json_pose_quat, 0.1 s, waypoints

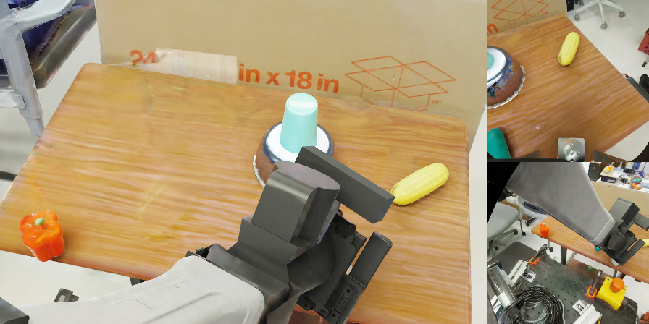R 429 -143 43, 70 -34 -63, -44 -90 0, 64. Camera 80 -147 639, 62 17 -77, 27 -96 0
{"arm": {"position": [0.429, -0.143, 0.043], "rotation": [0.097, 0.880, -0.203, 0.419], "gripper": 0.064}}

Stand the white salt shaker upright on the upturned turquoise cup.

{"arm": {"position": [0.435, -0.149, 0.038], "rotation": [0.097, 0.880, -0.205, 0.418]}}
